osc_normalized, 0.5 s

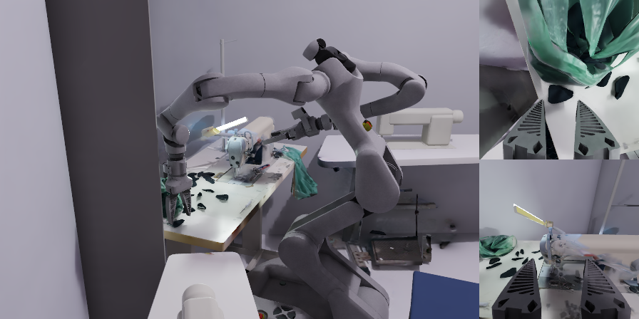R 282 -259 210, 93 1 -37, 2 -100 1, 119. L 460 297 37, -1 0 -100, -32 -95 0, 80. Camera -327 1667 840, 34 -87 -34, -93 -37 0

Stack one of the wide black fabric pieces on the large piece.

[0.000, 0.000, 0.000, 0.000, 0.000, 0.000, -0.98, 0.018, -0.017, -0.078, 0.000, 0.000, 0.000, -0.35]
